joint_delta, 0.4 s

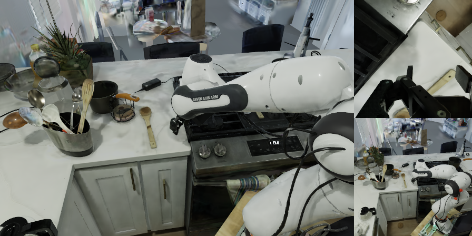R joints -14 -25 1 -147 6 135 -19, 447 -93 116, 22 0 -98, -2 100 -1, 63. Camera 6 438 756, 50 -58 -65, -75 -66 0

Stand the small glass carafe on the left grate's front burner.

R557475542484527495513499
